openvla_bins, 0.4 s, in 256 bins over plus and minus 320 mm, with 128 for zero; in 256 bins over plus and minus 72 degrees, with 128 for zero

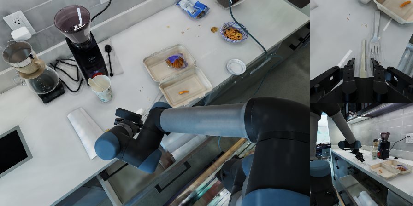R -82 80 857, 21 -17 96, 94 31 -14, 33. Camera 841, 0 -44 -90

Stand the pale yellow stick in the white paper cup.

128 129 129 128 129 129 99
